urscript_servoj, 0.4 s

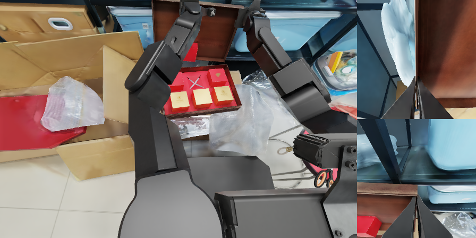R joints -58 6 40 -55 -34 -31 31, 747 -107 647, 94 0 -33, -2 -100 -6, 3. L joints 67 -11 -53 49 -36 -19 -35, 770 146 674, 97 12 -20, -21 7 -97, 3. Camera 69 194 1091, 38 -2 -93, -2 -100 2
servoj([-1.0161, 0.0970, 0.7061, -0.9591, -0.6001, -0.5328, 0.5414]) # right
rq_move(247) # right
servoj([1.1718, -0.1851, -0.9297, 0.8477, -0.6229, -0.3369, -0.6028]) # left
rq_move(247) # left

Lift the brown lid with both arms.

servoj([-1.0752, 0.1693, 0.6876, -1.0400, -0.6557, -0.4488, 0.6831]) # right
rq_move(255) # right
servoj([1.2222, -0.1840, -0.8903, 1.0009, -0.5398, -0.5188, -0.8115]) # left
rq_move(255) # left
